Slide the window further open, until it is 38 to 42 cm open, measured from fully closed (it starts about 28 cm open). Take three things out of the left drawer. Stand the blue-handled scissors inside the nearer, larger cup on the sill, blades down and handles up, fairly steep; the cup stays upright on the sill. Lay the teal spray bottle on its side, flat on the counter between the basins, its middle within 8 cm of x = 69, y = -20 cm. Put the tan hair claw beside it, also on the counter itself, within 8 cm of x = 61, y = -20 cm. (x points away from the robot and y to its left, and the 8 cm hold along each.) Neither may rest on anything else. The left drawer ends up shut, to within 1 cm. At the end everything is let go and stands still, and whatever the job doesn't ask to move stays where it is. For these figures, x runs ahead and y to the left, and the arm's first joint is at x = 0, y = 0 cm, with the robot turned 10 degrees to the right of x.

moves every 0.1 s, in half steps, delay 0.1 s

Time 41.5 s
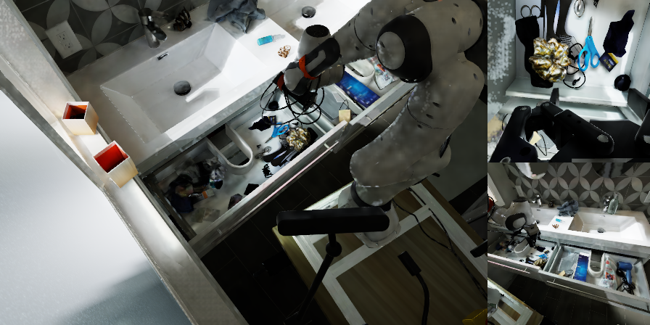C563 R552763438496600502426496567087e591614367

R462570479494492499500
R467552486497494499500
R461556495496494501500
R456558503496494501500
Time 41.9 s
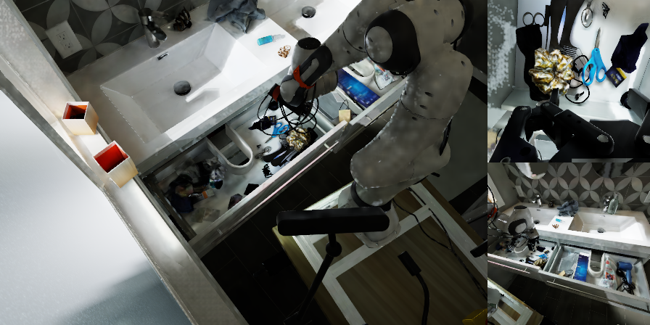C563 R549773434497600498423499564087e587617375

R451562506493492500500
R458552509496494501500
R461548514496496501500
R468540516497496499500
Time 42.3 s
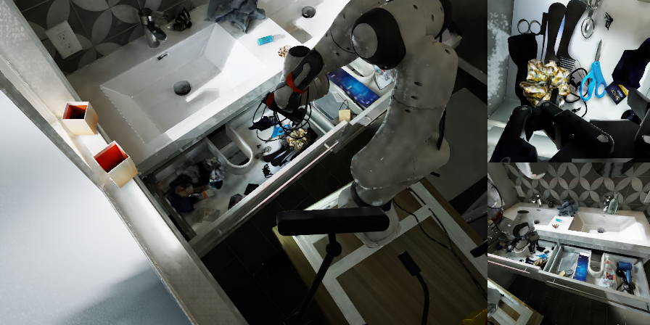C563 R543782432497600494420501561087e583623383

R471532517
R473526518498498501500
R475520517
R478514517500498500500
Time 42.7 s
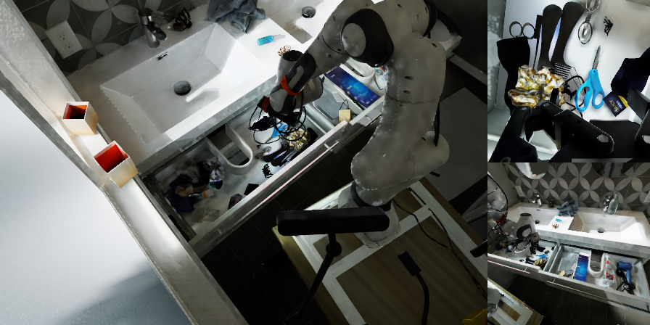C563 R540788432498600492419503559087e580628389

R479510516
R481508515
R483508514500498500500
R484506515
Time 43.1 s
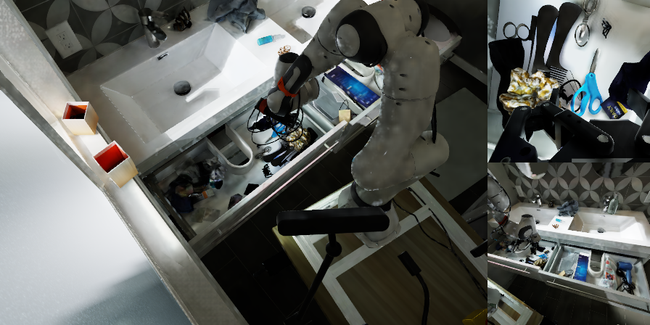C563 R538791432498600491418504557087e579631391

R488502515
R490496514
R493492514
R494488513
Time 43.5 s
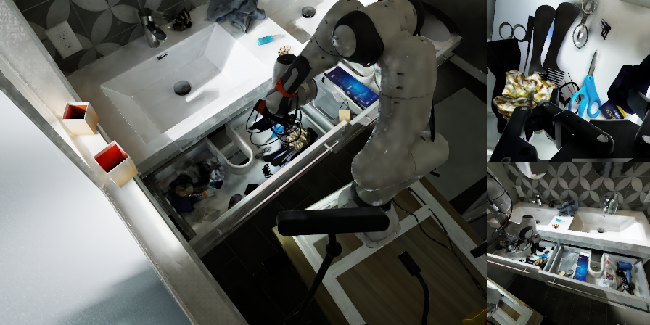C563 R537794432498599490418504557087e578632393

R494488513
R494488513
R497488509
R499490506
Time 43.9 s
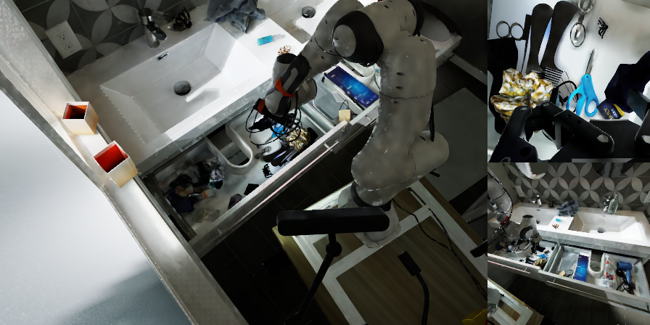C563 R536793434498600490418504557087e578632393

R500492500
R502492499
R503492498
R503492498
R502494496
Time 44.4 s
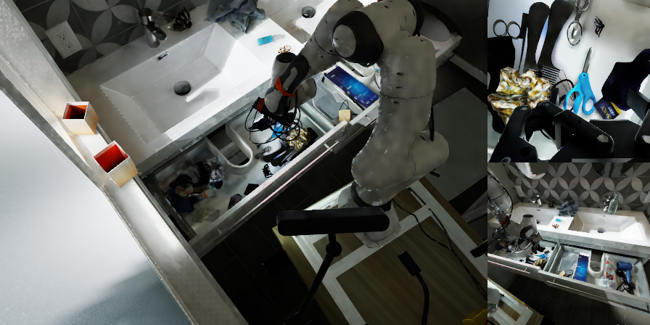C563 R536793435498600491418503557087e577632393

R504496495
R504498492
R506498494
R504500495
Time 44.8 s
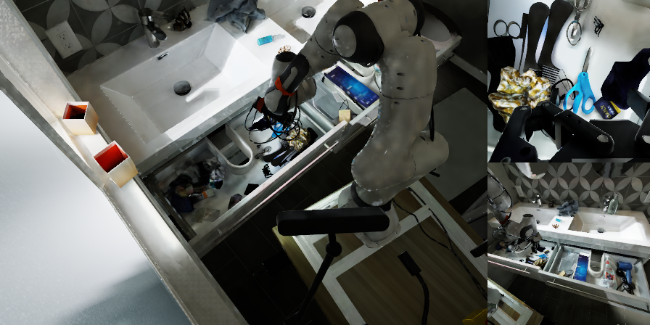C563 R536792435498600491418503557087e578632392

R502500496
hold
hold
hold
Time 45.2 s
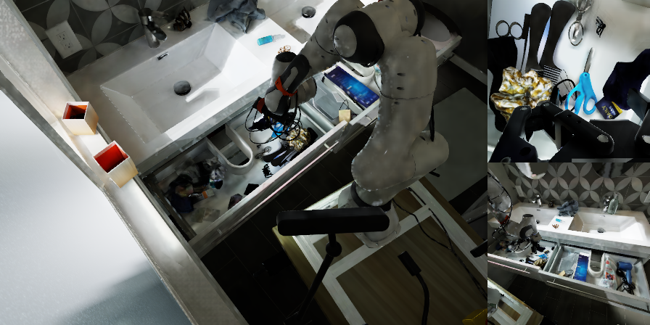C563 R536792434498600491418504557087e578632392

hold
hold
R499516498500504500460
R499530498500508500460
R498546497500512500460
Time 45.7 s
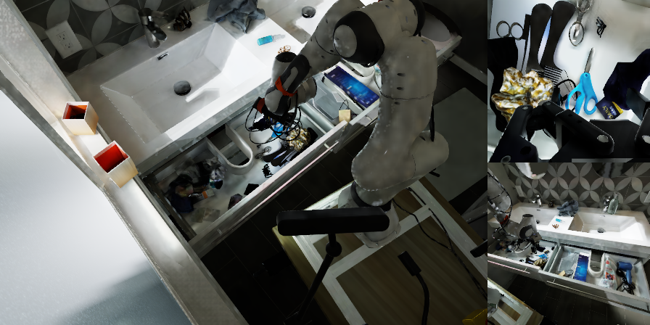C563 R536792434498600491419504558079e577632392

R494560499501514502462
R489568502502512503472
R486572504502512506482
R486572507502508506492
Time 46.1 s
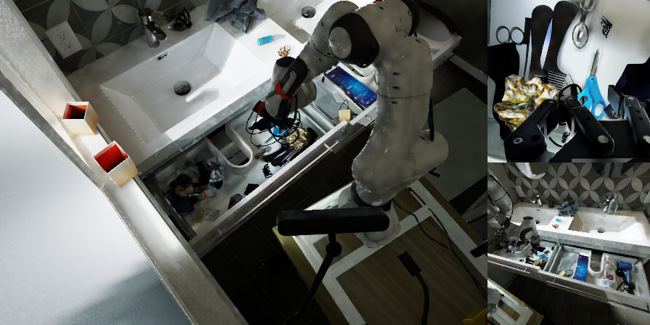C563 R537797432499599490422506562040e576635394

R483570511502506506500
R483566514503506505500
R481562515502504503500
R483556514502504503500
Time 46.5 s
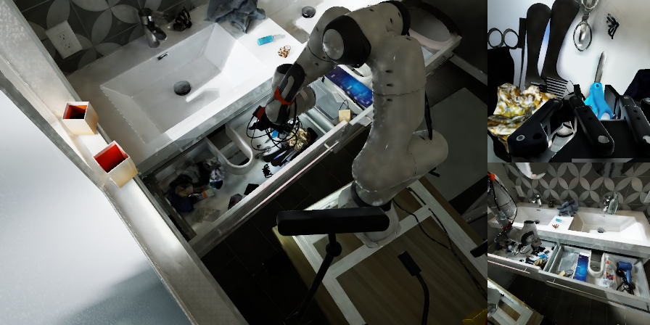C563 R538804431499599490423506563036e574639398

R483550514503504505500
R484544515503504505500
R486538514503504505500
R486532514503504505500
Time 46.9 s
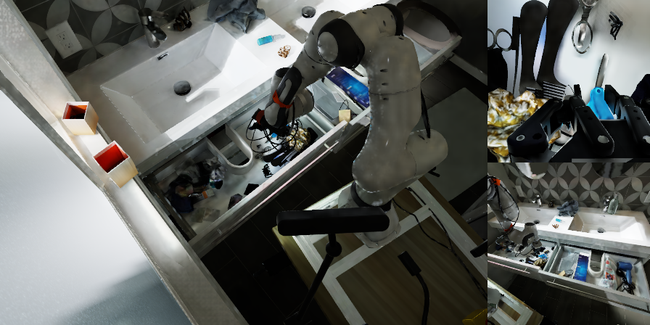C563 R537808431499599490423506563036e572643400

R486526514503504505500
R487524513
R487522513
R487522513502504503464
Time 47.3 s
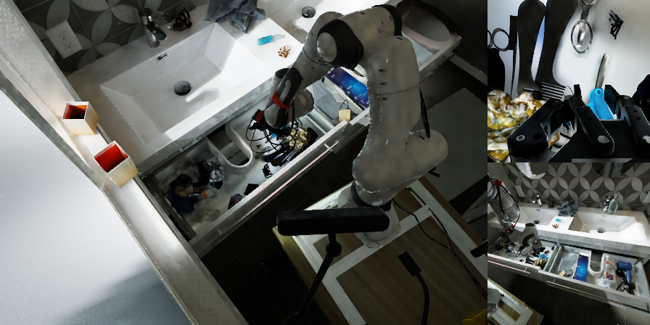C563 R537809431498599490423505564036e572644400

R489520509502504503464
R493516507501502502466
R495510503501500502476
R498502501500500500480
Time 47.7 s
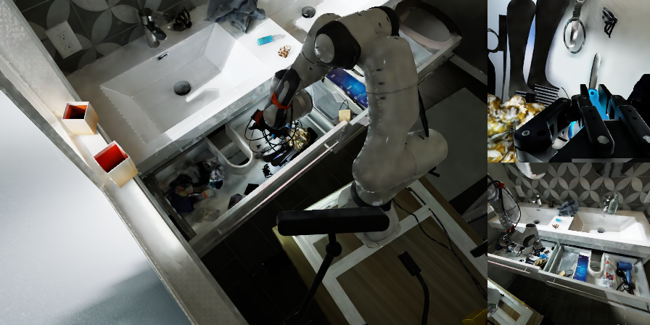C563 R536811432497600491424504565020e571645401

R500502500500500500480
R500502500500500500480
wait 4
R503496493
R507490488
R506476484
R507464478
R506434472
R502404467
R500376467
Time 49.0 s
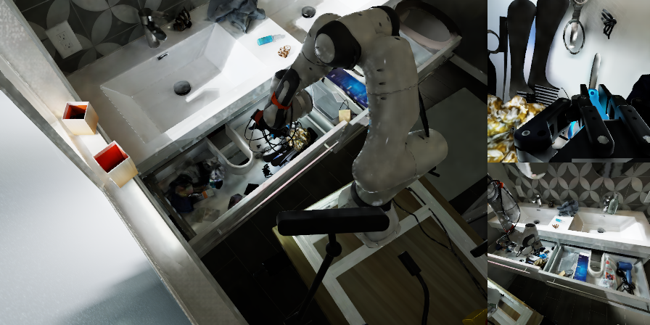C563 R535809432497600492424503565020e571644400

R501360461
R505358461
R511362459
R516396463495498496490
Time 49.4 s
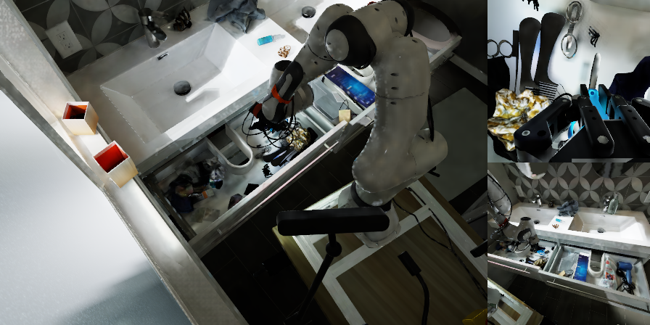C563 R532795431496600493424501565020e574634392

R521430467495498496490
R523458470
R521476474494500499490
R518480476
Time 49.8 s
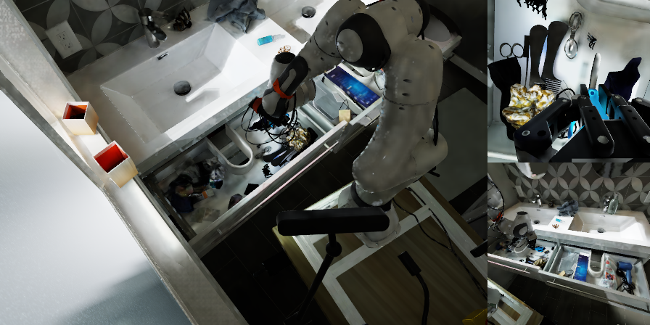C563 R533786429496600493424502565020e577627386

R515480483
R511482491
R505486497
R502492499
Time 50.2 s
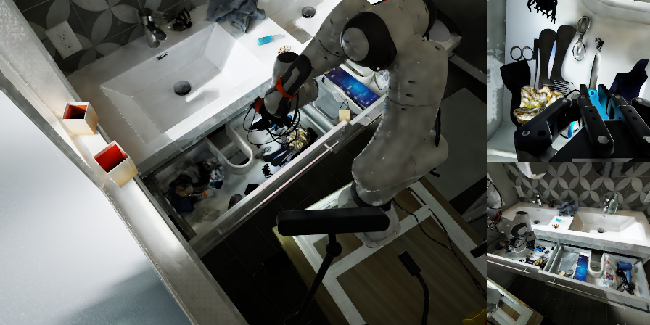C563 R535784426497600491424503565020e579625384

hold
R498504501
R497506502
R498506504
